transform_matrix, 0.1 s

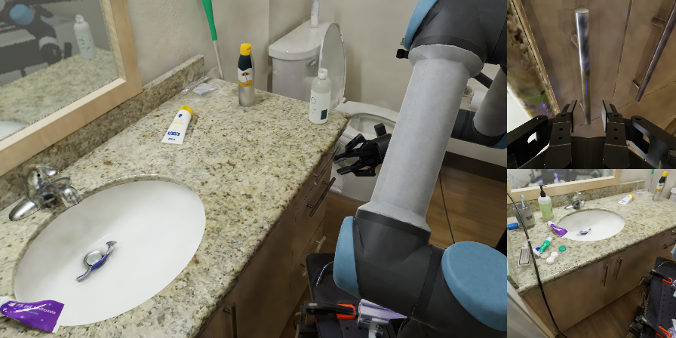R 575 38 -70, -5 93 -37, -25 -37 -90, 30. Camera -321 338 631, 78 -4 -62, -5 -100 0
matrix: 0.967 -0.248 -0.052 0.575 -0.045 -0.370 0.928 0.038 -0.249 -0.895 -0.369 -0.070; gripper: 0.030

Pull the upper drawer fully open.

matrix: 0.974 -0.224 -0.043 0.582 -0.037 -0.342 0.939 0.048 -0.225 -0.913 -0.341 -0.077
